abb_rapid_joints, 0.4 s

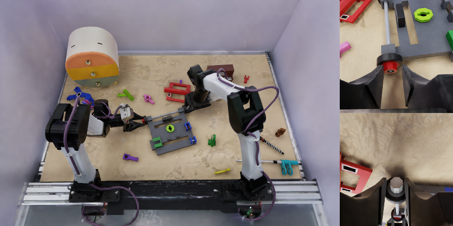R joints 24 126 95 -54 -2 97, 390 -87 23, 7 7 -100, -95 -29 -8, 29. L joints -3 108 31 40 69 41, 315 137 35, 23 -95 -22, -97 -22 -9, 30. Camera -162 13 966, 49 -1 -87, -1 -100 0
T_ROB_R: MoveAbsJ [24.2,125.8,95.1,-53.6,-1.6,97.0], vmax, fine, tool0;
T_ROB_R: g_MoveTo 29.5;
T_ROB_L: MoveAbsJ [-3.0,108.3,30.7,40.4,68.9,40.9], vmax, fine, tool0;
T_ROB_L: g_MoveTo 29.6;

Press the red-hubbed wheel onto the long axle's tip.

T_ROB_R: MoveAbsJ [24.1,125.7,95.7,-55.1,-0.5,97.1], vmax, fine, tool0;
T_ROB_R: g_MoveTo 28.9;
T_ROB_L: MoveAbsJ [-3.2,108.3,30.5,41.1,66.6,40.3], vmax, fine, tool0;
T_ROB_L: g_MoveTo 29.2;
